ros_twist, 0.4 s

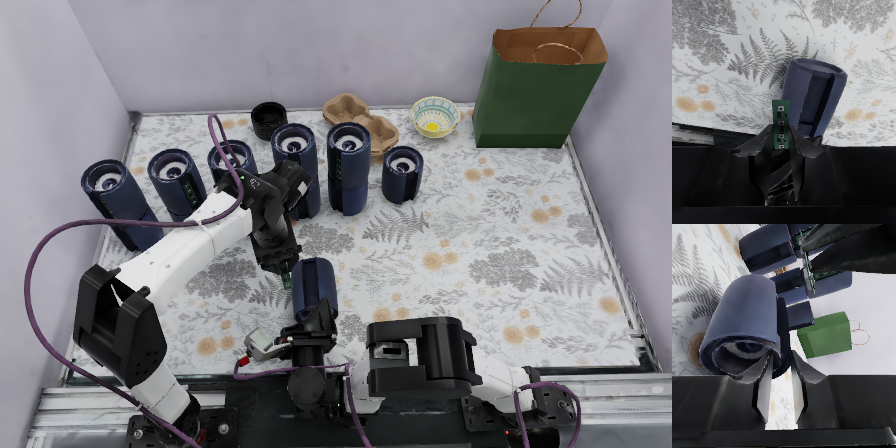R 195 43 84, 100 8 0, 2 -34 94, 18. L 255 107 143, 23 0 -97, 22 -97 5, 16. Camera -178 11 952, 54 -1 -84, -6 -100 -3

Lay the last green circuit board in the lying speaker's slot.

right_twist: {linear: {x: 0.000, y: 0.000, z: 0.000}, angular: {x: 0.02, y: 0.00, z: 0.01}}
right_gripper: {position: 0.000}
left_twist: {linear: {x: 0.003, y: 0.000, z: -0.012}, angular: {x: 0.00, y: 0.01, z: 0.02}}
left_gripper: {position: 0.000}
